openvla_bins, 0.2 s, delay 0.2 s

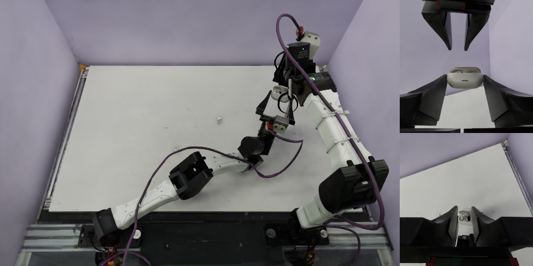R 276 -187 870, 19 -44 88, 95 31 -5, 26. L 272 -120 910, 31 -93 -20, 93 34 -12, 68. Camera 949, -1 -52 -86

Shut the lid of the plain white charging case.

133 123 135 111 125 132 47 128 128 128 128 128 128 80
